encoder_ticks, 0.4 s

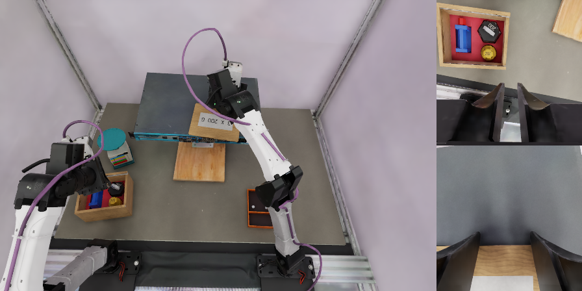R joints 33 124 146 -60 31 26, 493 -79 329, 84 -6 -53, -11 -99 -6, 70. L joints -5 53 76 -76 -4 -22, 184 295 272, 59 2 -81, 27 -95 17, 19. Camera -140 -46 964, 57 -1 -82, 2 -100 3
2425,3459,3713,1368,2406,2339,70,1995,2651,2907,1181,2001,1802,19

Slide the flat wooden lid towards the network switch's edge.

2454,3397,3613,1355,2465,2404,70,1995,2651,2907,1181,2001,1802,18
